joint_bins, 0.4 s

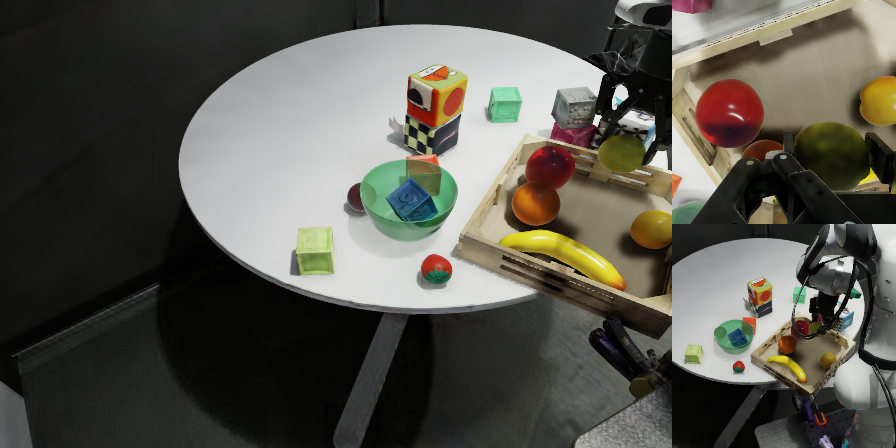R joints -10 13 -1 -139 21 145 -130, 457 -68 127, -6 20 -98, -98 -19 2, 59. Camera 137 531 561, 65 -26 -71, -44 -90 -8

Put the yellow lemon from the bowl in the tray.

117 159 134 139 142 144 105 54
